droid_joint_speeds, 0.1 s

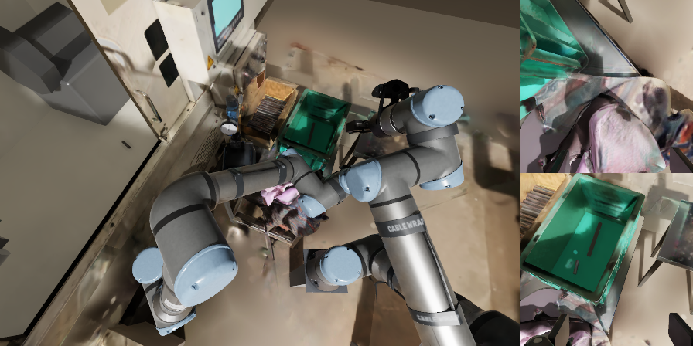R joints -72 -53 -111 -77 81 16, 374 -370 432, 49 -1 -87, -3 -100 0, 87. L joints -148 -116 -92 -55 108 3, 303 -289 131, 32 5 -95, -82 -48 -30, 87. Camera -83 -41 1017, 46 0 -89, 1 -100 0

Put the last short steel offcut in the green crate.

[0.00, 0.00, 0.00, 0.00, 0.00, 0.00, 0.00, 0.33, 0.57, -0.52, -0.08, -0.15, 0.00, 0.01]
